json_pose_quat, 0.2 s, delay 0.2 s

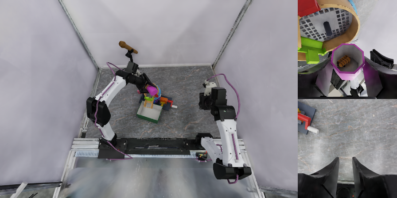R 213 -296 238, 71 5 -70, 8 -100 1, 27. L 328 25 237, 17 -69 -71, 38 -62 69, 53. Camera -173 0 971, 50 5 -87, 1 -100 -5
{"right": {"position": [0.213, -0.296, 0.238], "rotation": [0.009, -0.922, -0.038, -0.386], "gripper": 0.027}, "left": {"position": [0.328, 0.025, 0.237], "rotation": [0.383, 0.899, 0.213, 0.005], "gripper": 0.053}}

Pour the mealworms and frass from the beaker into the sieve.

{"right": {"rotation": [0.009, -0.921, -0.038, -0.387]}, "left": {"position": [0.325, 0.026, 0.231], "rotation": [0.408, 0.875, 0.244, -0.092], "gripper": 0.012}}
